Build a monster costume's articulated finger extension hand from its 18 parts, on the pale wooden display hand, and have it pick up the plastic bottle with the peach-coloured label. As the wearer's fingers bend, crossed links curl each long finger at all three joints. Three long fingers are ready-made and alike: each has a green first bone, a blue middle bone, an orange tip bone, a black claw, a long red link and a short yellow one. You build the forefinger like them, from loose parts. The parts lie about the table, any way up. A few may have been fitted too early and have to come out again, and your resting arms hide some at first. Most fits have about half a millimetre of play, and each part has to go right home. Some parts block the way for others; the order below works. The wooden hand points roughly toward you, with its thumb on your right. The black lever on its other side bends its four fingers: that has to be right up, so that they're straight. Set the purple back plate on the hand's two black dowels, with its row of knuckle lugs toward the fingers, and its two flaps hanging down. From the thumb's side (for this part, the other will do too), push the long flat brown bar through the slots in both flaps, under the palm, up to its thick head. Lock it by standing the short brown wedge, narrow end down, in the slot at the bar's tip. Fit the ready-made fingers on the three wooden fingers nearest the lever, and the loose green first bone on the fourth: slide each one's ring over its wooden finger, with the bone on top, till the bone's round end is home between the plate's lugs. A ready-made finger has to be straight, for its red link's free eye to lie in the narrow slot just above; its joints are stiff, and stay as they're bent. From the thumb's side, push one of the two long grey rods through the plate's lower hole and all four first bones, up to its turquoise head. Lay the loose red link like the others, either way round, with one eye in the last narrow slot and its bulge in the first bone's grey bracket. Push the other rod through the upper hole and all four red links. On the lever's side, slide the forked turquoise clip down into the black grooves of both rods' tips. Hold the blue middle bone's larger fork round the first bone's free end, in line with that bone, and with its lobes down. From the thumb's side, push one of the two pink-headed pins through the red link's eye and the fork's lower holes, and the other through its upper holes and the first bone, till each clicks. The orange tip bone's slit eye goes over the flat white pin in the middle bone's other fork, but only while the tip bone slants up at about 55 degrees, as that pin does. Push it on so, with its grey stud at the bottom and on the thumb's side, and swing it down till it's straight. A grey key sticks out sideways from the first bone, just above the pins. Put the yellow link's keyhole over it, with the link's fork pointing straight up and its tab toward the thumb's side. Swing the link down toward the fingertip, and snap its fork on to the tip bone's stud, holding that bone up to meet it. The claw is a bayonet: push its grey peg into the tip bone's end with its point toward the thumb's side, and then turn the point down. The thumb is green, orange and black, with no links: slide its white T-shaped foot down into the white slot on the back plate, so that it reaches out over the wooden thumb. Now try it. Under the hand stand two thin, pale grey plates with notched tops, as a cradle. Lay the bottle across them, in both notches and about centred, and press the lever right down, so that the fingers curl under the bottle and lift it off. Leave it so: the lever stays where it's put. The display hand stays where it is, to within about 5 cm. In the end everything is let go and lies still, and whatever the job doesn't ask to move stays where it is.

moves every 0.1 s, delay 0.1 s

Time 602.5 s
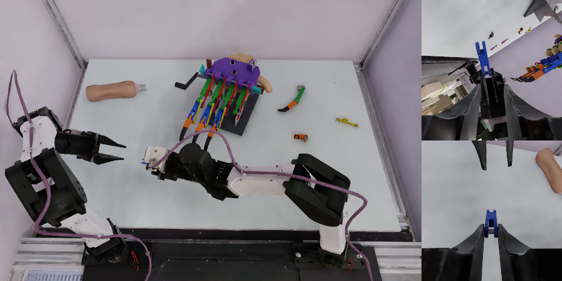C559 R447703351409527533523466591016 L428700357569570520523452585028

R484488504512498505490 L497495498502502502500
R489491501508498504490 L497494498502502502500
R490492500507499504490 L497494499502502502500
R490492500507499504490 L497495499
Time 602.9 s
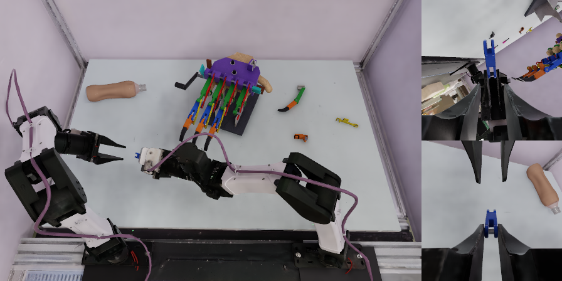C559 R443701353408521533522458588016 L428699357569570520524452584028

R488492500507499504490 L498497499
R488494500507499504490 L499499498
R489494500507499504490
R492494499505499503490
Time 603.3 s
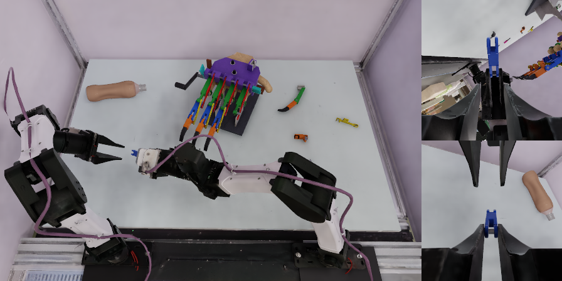C559 R440700354407517534522453586016 L427698357568570520526451583028

R495494498503499503490
R496494497502500502490
R497494496
R497495496
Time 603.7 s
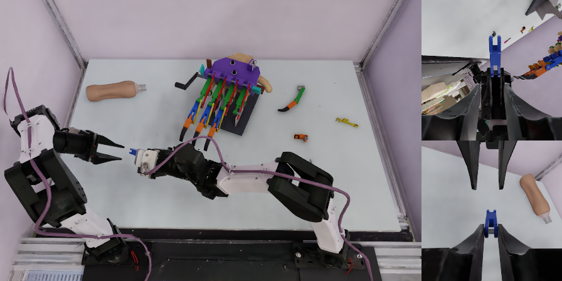C559 R439700354407516534522451584016 L427698357568570520526451583028

R497496496
R498497497
R499497499
hold
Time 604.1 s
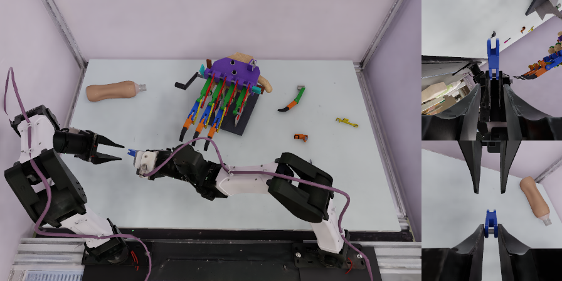C559 R438699353407515533522451584016 L427698357568570520526451583028

hold
hold
hold
hold
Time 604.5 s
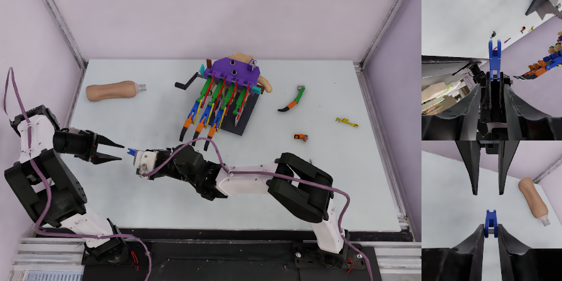C559 R438698353407514534523451584016 L427698357568571520526451583028

L506506504
L511511506500499499500
L512512506
L515515505
L515514506
L515514506
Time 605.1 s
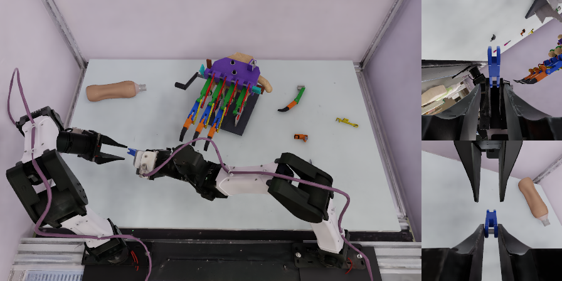C559 R438698353407514534523451584016 L429701358567571521526451583028

L513511505
L512510504
L512509504
L513510503
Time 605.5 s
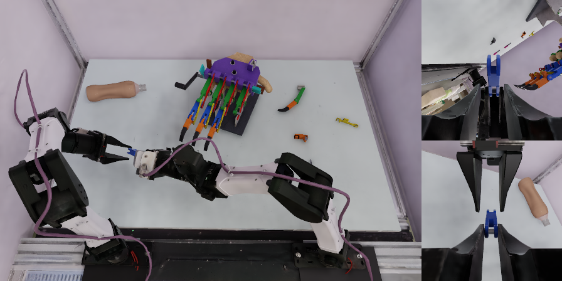C559 R438698353407514534523451584016 L431703359567572521526451583028

L513510503500500497500
L512509503500499497500
L510507502500499497500
L509505501500500497500
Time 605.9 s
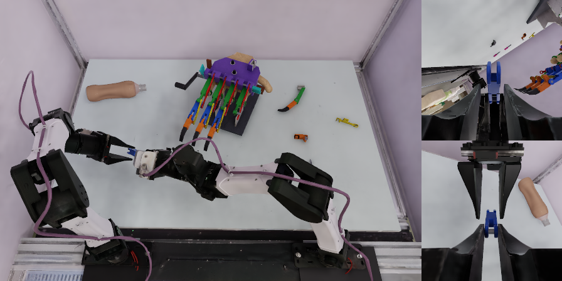C559 R438698353407514534523451584016 L433706360566572521526451583028

L508503500500500497500
L508503500500500497500
L508502499500500496500
L508502499500500496500
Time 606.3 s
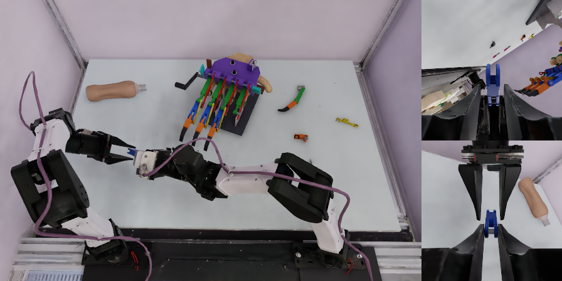C559 R438698353407514534523451584016 L433706360566572522526451583028

L507502499500500497500
L504501500
L502500501
hold
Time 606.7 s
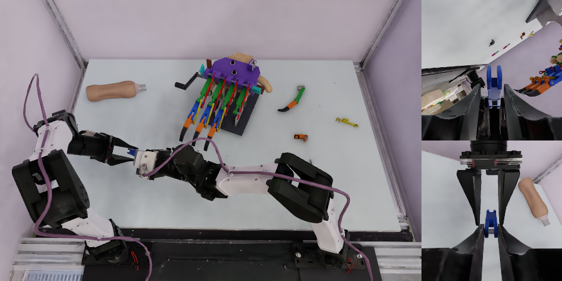C559 R438698353407514534523451584016 L435707360568570522525451583028

hold
hold
hold
L500500499499501500471
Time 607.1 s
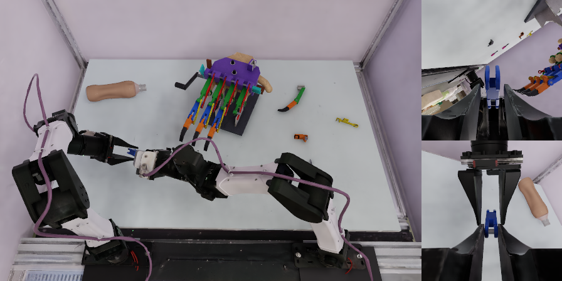C559 R438698353407514534523451584016 L435706360568570522524450583028

L500500499499501500471
L500500499499501500483
L500500499499501500485
L500500499499500500485
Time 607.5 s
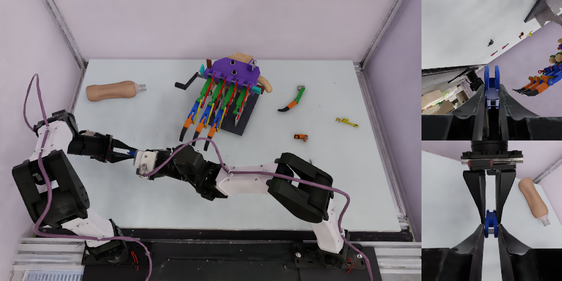C559 R438698353407514534523451584016 L435706360568570522524450583015

L500500499499500500485
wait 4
R500501500500500500514
R500501500500500500513
R500501500500500500513
hold
L499501502
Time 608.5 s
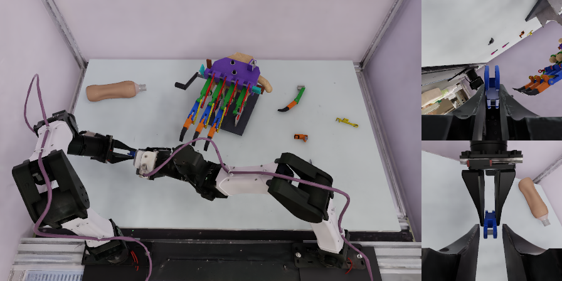C559 R438698353407514534523451584028 L435706360569570521524451584015

L498501502
L498501502
L498501502
L499501502
L499501502
L499501502
L499501502
L499501502
L499500502
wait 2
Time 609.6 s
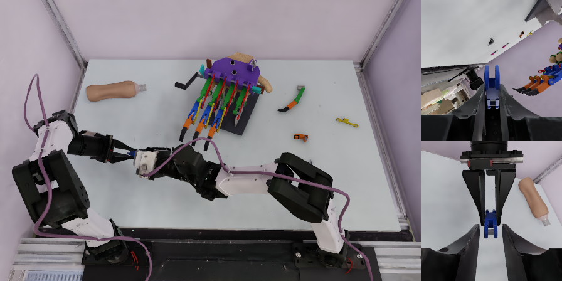C559 R438699353407514534523451584028 L435706360568570522524451584015

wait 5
R512499496 L498504512507507502490
R525498491 L496507523513515504490
R535496485 L494514538522523506490
R539486479 L493518546528528506490
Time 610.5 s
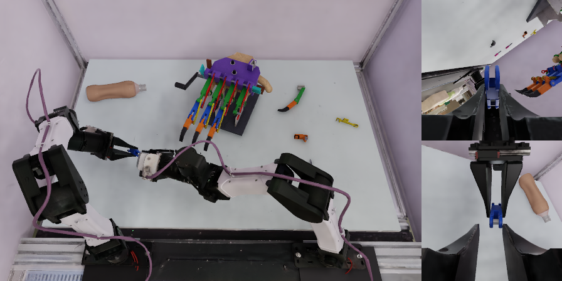C559 R442702353408516535523450584029 L435708364568570520531447579015

R536480472493502501500 L494523551533530506490
R534481467486506500500 L497526550535533506490
R541494458476512497500 L501530550536533505490
R552512452469517491500 L503531550537533504490
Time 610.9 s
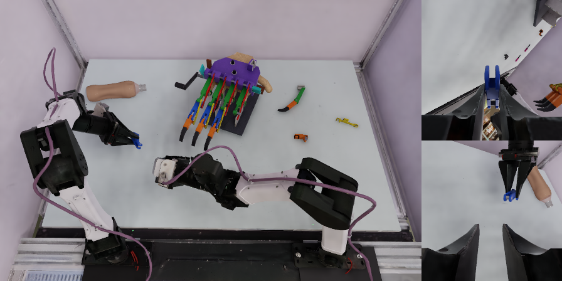C559 R453701346409520536524455586029 L432716380568571519555434551015

R565528455466522487500 L504531542533529503490
R573535460467525485500 L504529534528525501490
R580538466470528485500 L504524522521517500490
R584539469473529485500 L504519515516512499490
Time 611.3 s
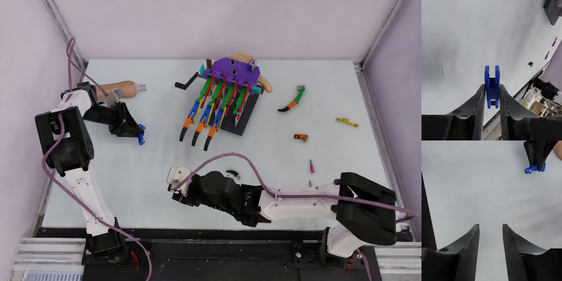C559 R468704331417537541535478591029 L433727392570569518568428515015

R587538473478530486500 L503517508511507498490
R590536477482531486500 L504517505507504497490
R593535488486532486500 L504514502505503496490
R595533497489533486500 L505509499503502496490
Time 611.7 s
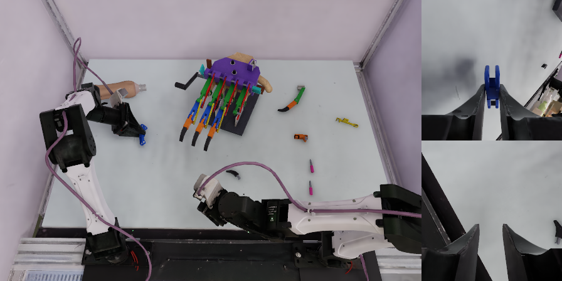C559 R489712322432554549554493584029 L432733395570569520570428504015

R596532513491535486500 L505505496501502495490
R596531522493535485500 L506502495501502495490
R595529532492536484500 L506502495500501495490
R595527540491536483500 L506502495500501495490
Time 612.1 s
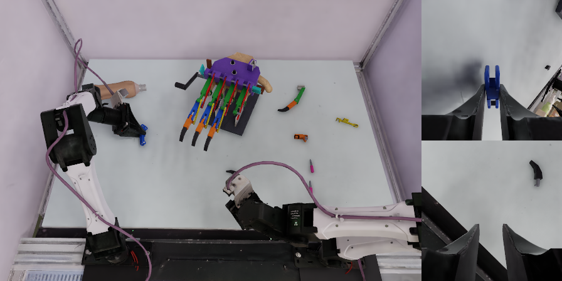C559 R512719324452565560575495566029 L432734396570568521570428502015

R591523542487534484500 L505502495500501496490
R586521540484531485500 L503502496
R581518534481526490500 L502501498
R575513530480520494500
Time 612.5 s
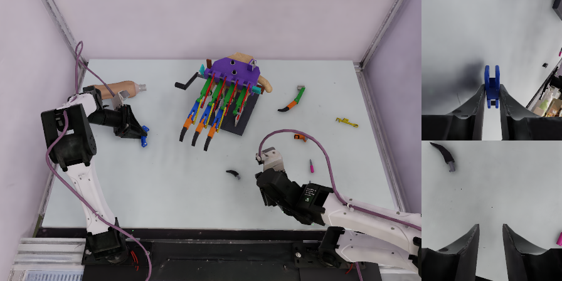C559 R539724341486574565595492530029 L434735395573566520567426502015

R568506525482515500500
R562500522485512504500
R551498514488507506500
R542497509491505506500
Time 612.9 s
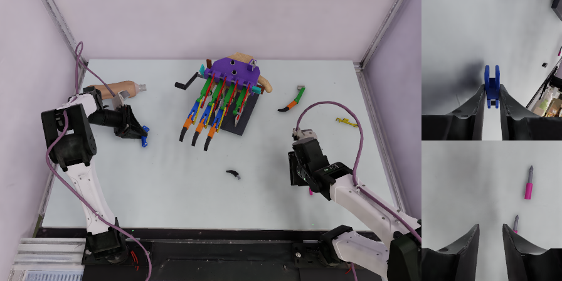C559 R564727352503584555600495502029 L434735395573565520567425501015

R531497503493501505500
R524497500494500505500
R513497497496498504500
R505497496496497502500
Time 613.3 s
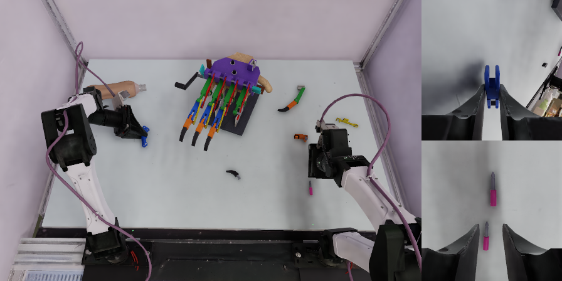C559 R577727356503586551600501493029 L434735395573565520566425501015

R498497495497496501500
R496497495497496501500
R497497495497497501500
R498497495497498501500
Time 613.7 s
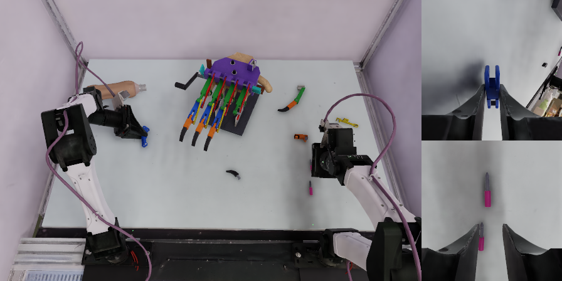C559 R578727356501586550600502494029 L434735395573565520566425501015

R499497496
R499498496
R500500497
R500500498
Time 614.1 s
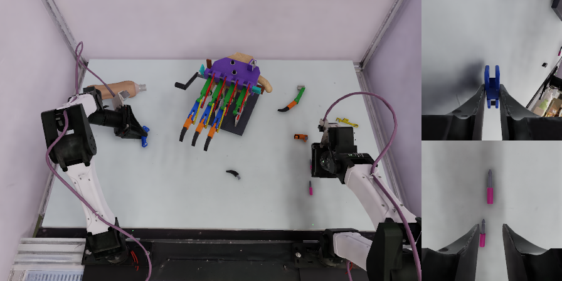C559 R577726355500588548600502496029 L434735395573565520566425501015

hold
hold
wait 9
L499500500499500500514
L499500500499500500513
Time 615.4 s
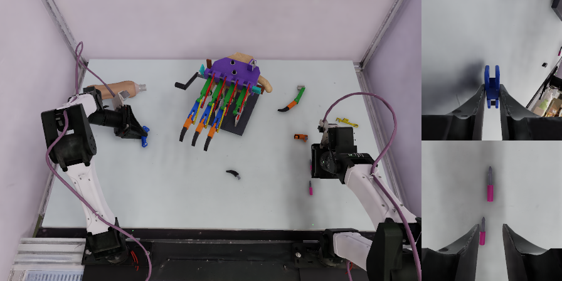C559 R577726354500588547600502496029 L434735395573565520566425501015

L499500501500500500512
hold
hold
hold
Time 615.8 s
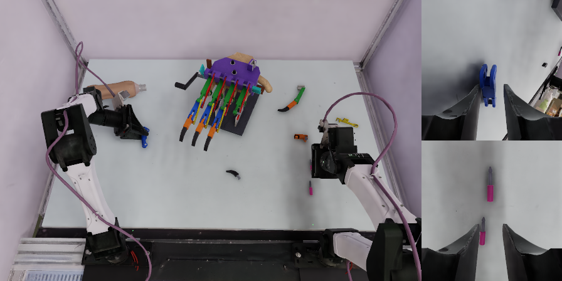C559 R577726354500588548600502496029 L434735395573565520566425501027

L496497500
L492493499
L489490498
L486488497
L482486496
L480484494
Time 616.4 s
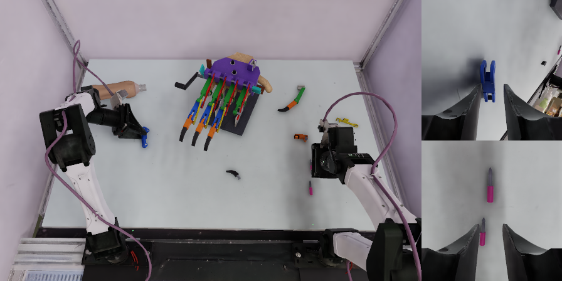C559 R577726354500588548600503496029 L432733394573565520566425501027

L480482494
L479481493
L486485493
L491489494
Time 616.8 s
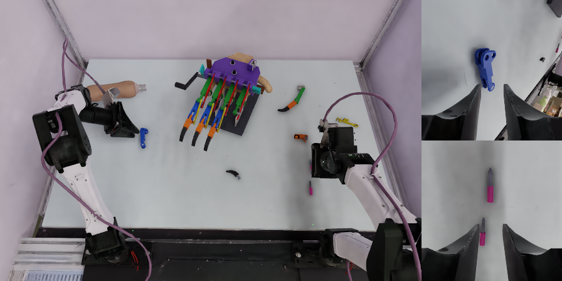C559 R577726354500588548600503496029 L426729394573565521566425501027

L496494495
L498494497
L497494498
L497495499
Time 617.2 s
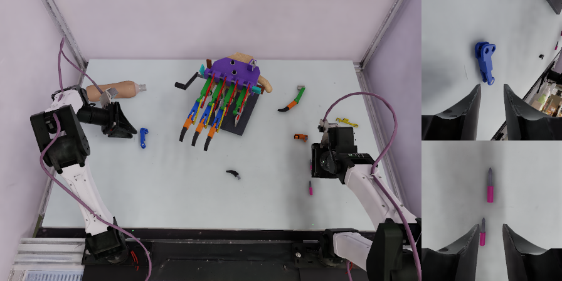C559 R577726354500588548600503496029 L425728392573565520566425502027

L497495500
L497496500
L498497500
L499497500
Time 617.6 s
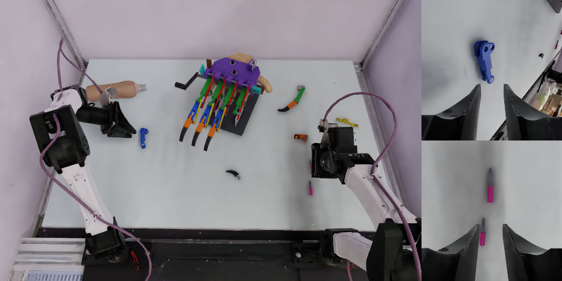C559 R577726354500588548600503496029 L425728392573565519566425501027

L500498500
L500498500
L500498501
L500498501
L500498501
L500498501
L500498501
L500498500
L500498501
L500498500
L500498500
L500498500
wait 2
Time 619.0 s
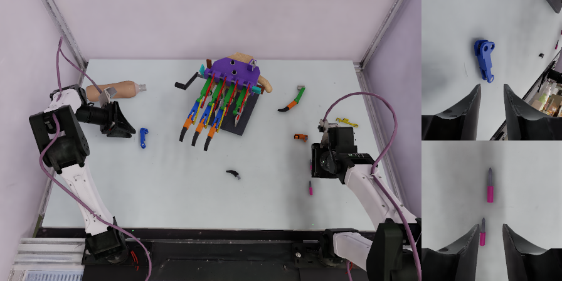C559 R577726354500588548600503496029 L425727392573565520566425501027

hold
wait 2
L510501499502503511500
L520500499505506522500
L529495501511506533500
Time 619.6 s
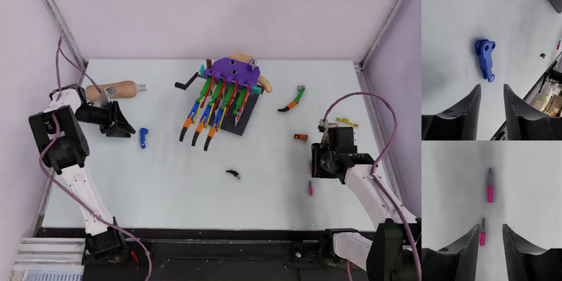C559 R577726354500588548600503496029 L425727392571568520569428500027

L537491506516506540500
L533487512523500541505
L525487519528494541505
L515491525533486535500
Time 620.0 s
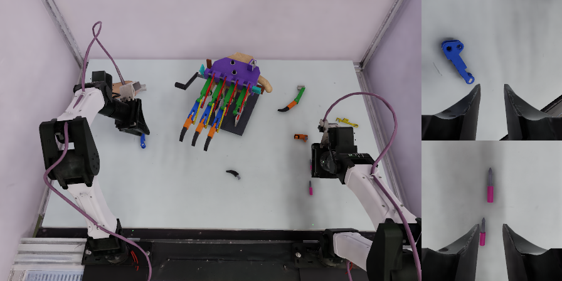C559 R577726354500588548600503496029 L439721388546585526589458480030

L511492532538481531500
L503499535541478523500
L500501537543476517500
L493505535543477510500
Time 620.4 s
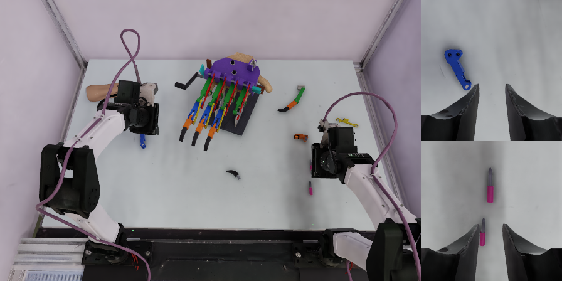C559 R577726354500588548600503496029 L445720389518582554598492480032

L488505532542478506500
L483502524541479503500
L482498516540480501500
L481490506539482499500
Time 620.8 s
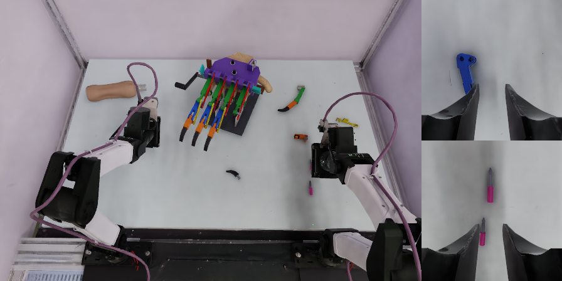C559 R577726354500588548600503496029 L441730389500565576600506495032

L480483498539483497500
L480477495535485496500
L482476491531486495500
L489477498523490495500
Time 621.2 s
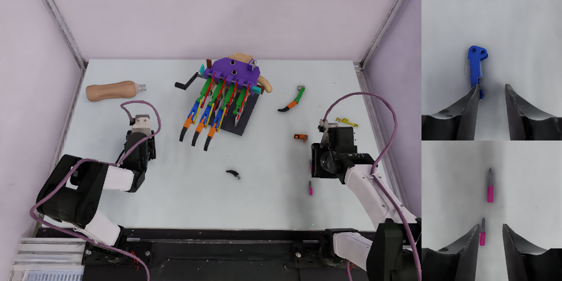C559 R577726354500588548600503496029 L435732384488543590599508509032

L495478504518493496500
L499482508512495496500
L500490505508496497500
L501496502505497497500
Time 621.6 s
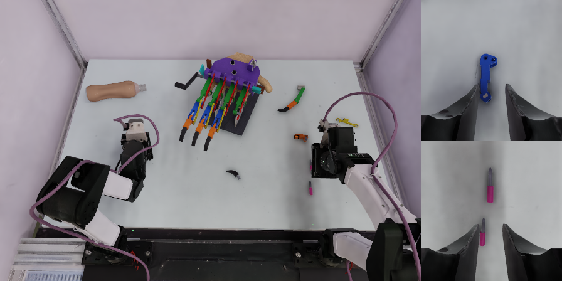C559 R577726354500588548600503496029 L433728384484531594599504515032

L502497502505498498500
L501498502504498498500
L500500501503499499500
hold
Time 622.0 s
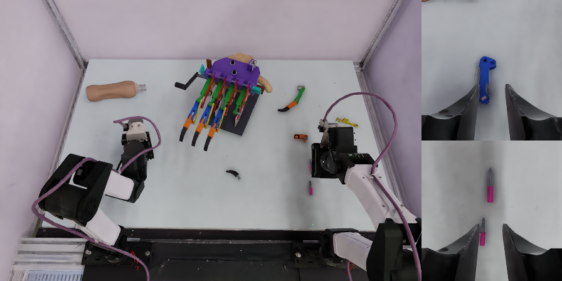C559 R577726354500588548600503496029 L433727385483528594599503517032

L500498500
hold
hold
hold
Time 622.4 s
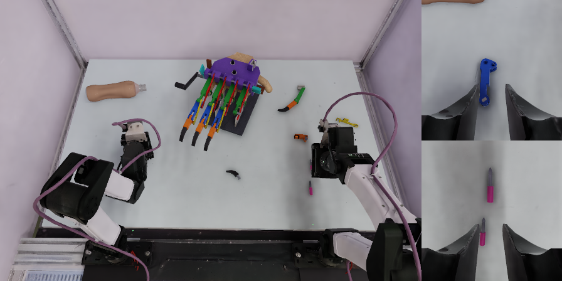C559 R577726354500588548600503496029 L433726385483526595598501518032

hold
L500502499
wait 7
L496510504
L491517508500500500500
L492516509
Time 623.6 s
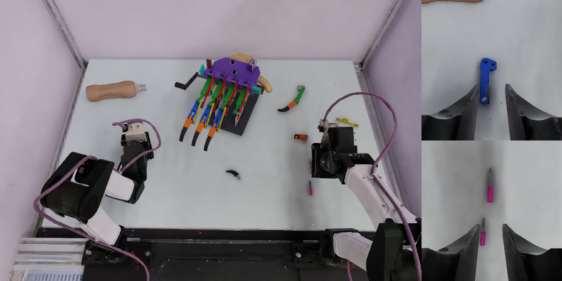C559 R577726354500588548600503496029 L433728385483527595598502517032

L490508513504500499500
L493496517508501499500
L494493519510501499500
L496492517509501500500
